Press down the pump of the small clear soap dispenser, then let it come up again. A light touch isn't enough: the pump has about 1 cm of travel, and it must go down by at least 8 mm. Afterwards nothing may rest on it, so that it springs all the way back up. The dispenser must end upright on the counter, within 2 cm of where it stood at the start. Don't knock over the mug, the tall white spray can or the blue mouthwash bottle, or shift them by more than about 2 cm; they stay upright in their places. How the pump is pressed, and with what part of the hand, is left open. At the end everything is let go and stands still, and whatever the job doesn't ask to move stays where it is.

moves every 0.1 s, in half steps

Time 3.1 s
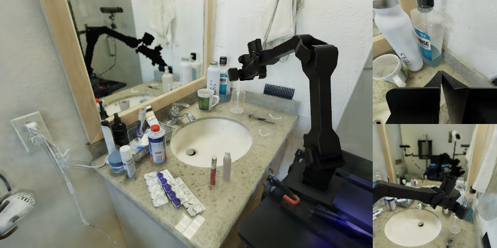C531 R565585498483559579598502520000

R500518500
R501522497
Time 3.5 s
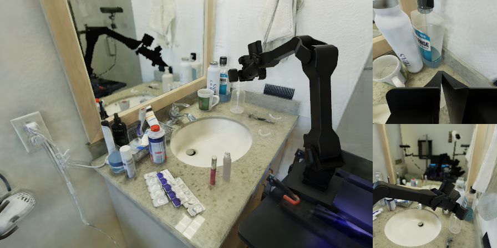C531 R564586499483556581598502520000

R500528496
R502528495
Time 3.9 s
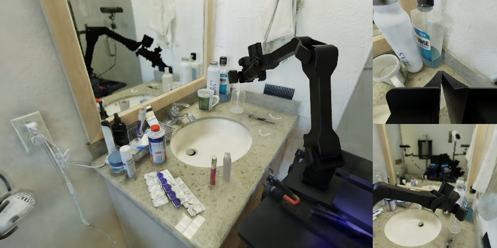C531 R565587498483555582598502520000

R500528496
R500528496
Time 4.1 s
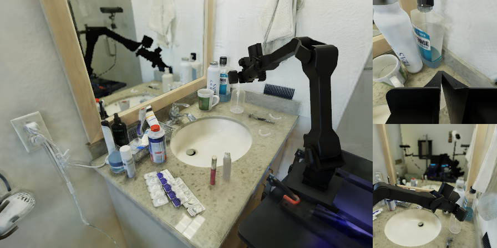C531 R564587499483555582598502520000

R500530494
R500530494
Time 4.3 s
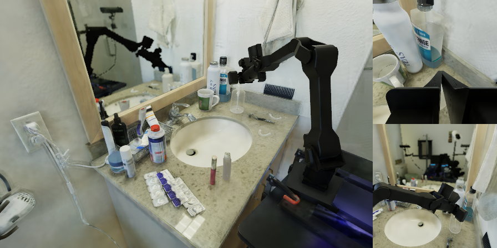C531 R565588499483554582598502520000

R502530495
R501534493493500499500
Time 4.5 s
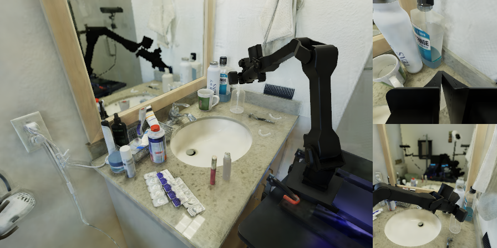C531 R564588499483554583598502520000

R501534493493500499500
R501536493493500499500
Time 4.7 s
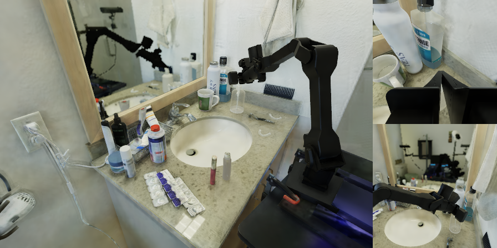C531 R564588499482553583598502520000

R501536493493500499500
R501538493493500499500
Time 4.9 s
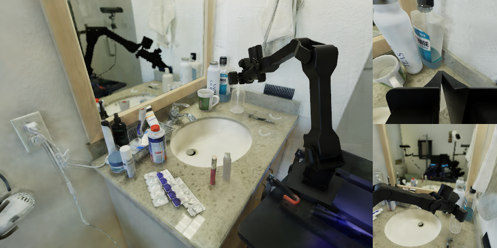C531 R564588499482552583598502520000

R501536493493500499500
R503536492492500497500
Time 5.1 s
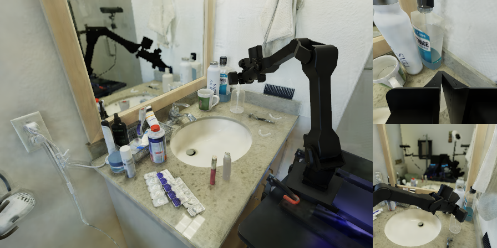C531 R564588499482552584598502520000

R503534492490500498500
R501534493490498498500
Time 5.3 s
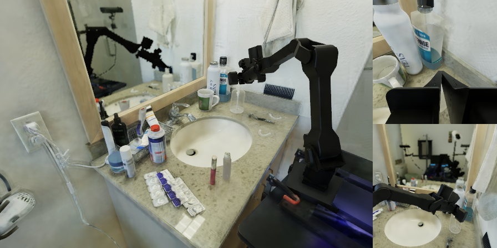C531 R564588499482552584598502520000

R501532493491500499500
R501534491490500498500
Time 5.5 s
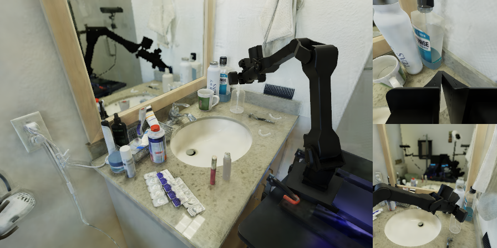C531 R564588499482552584598502520000

R501532493492500497500
R501532493492500497500
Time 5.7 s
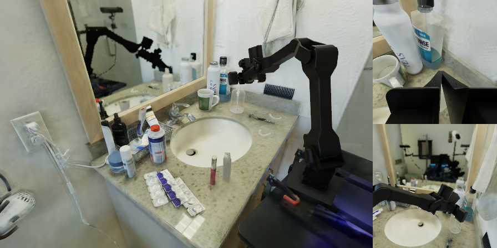C531 R564588499482552584598502520000

R503534492491500499500
R501534493491500499500
R501536491490500498500
R501534491492500497500
R503532492493500499500
R501522493491500499500
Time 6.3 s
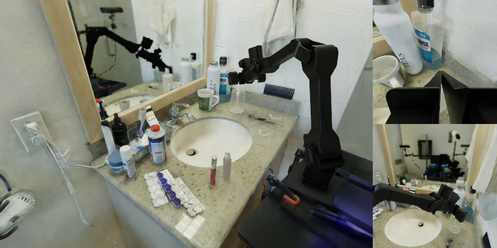C531 R564588499482552584598502520000

R502510495490500498500
R500502496490500498500
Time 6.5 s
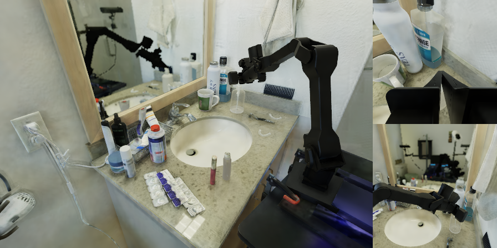C531 R565588499482554582598502520000

R500498496493500499500
R501492497
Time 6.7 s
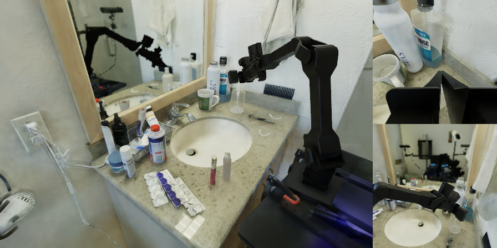C531 R565587498483555581598502520000

R502488499
R500484500
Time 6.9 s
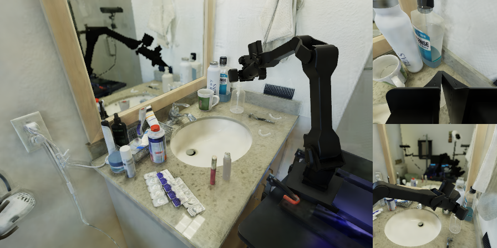C531 R565585498483557580598502520000

R499490498
R501486491497500499540
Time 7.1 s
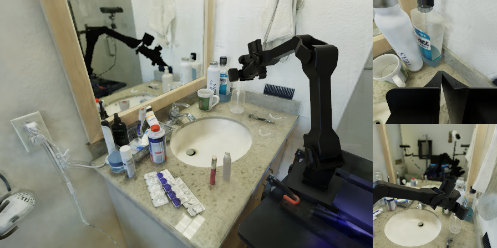C531 R565585498483559579598502520004

R502482484499500498540
R505478481500500500540
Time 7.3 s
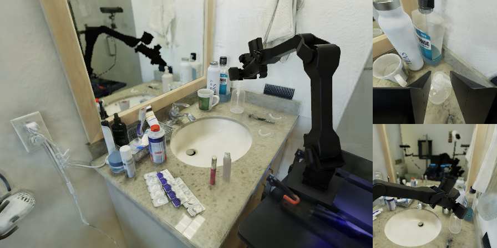C531 R565584497483559579598502520030

R505478481500500500540
R504480479500500500538
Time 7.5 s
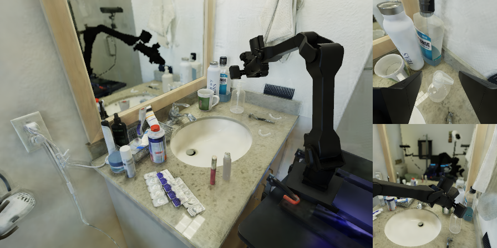C531 R565581494483559579598502520070

R506478478500500500527
R504478479500500500505
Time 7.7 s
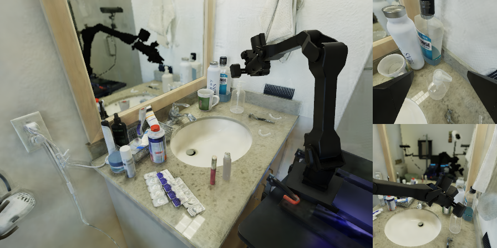C531 R566578492483559579598502520087

R505478481
R503486488
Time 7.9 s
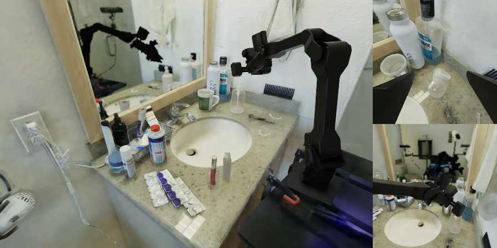C531 R566576491483559579598502520086

R502494495
hold
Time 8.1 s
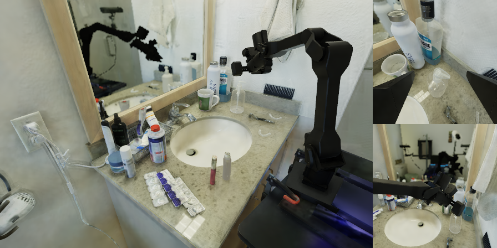C531 R566576490483559579598502520086

hold
hold
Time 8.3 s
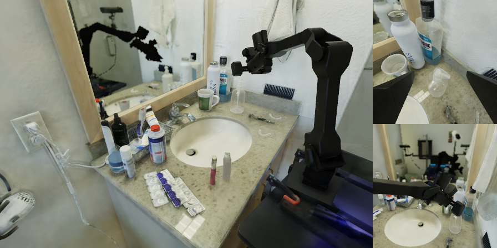C531 R566576490483559579598502520086

hold
hold
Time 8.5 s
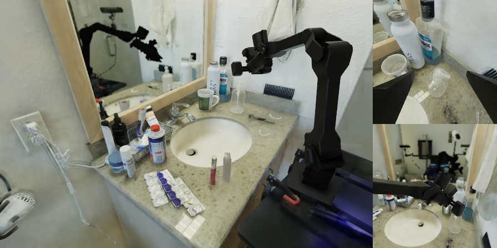C531 R566576490483559579598502520086

hold
hold
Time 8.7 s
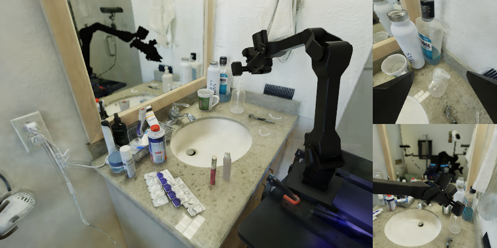C531 R566576490483559579598502520086

hold
hold
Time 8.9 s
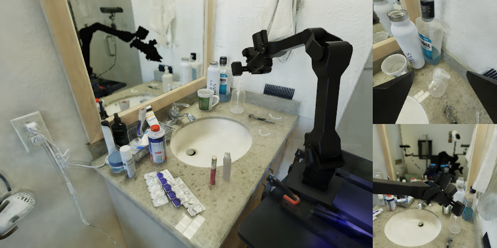C531 R566576490483559579598502520086

hold
hold
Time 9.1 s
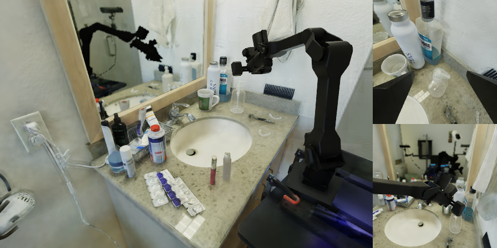C531 R566576490483559579598502520086

done
